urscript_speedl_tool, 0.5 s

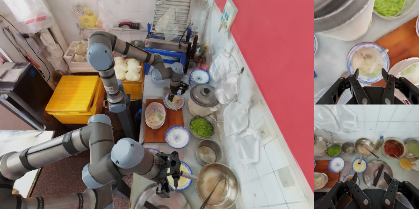R 56 682 128, 45 89 -4, -1 -4 -100, 87. L 130 978 770, 0 100 0, -50 0 -86, 76. Camera 1091, 0 81 58, 100 0 0

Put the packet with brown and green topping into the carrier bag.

speedl(in_tool([0.000, 0.000, 0.000, 0.00, 0.00, 0.00]), a=5) # right
rq_move(1) # right
speedl(in_tool([0.001, -0.009, 0.033, 0.00, 0.00, 0.07]), a=5) # left
rq_move(34) # left
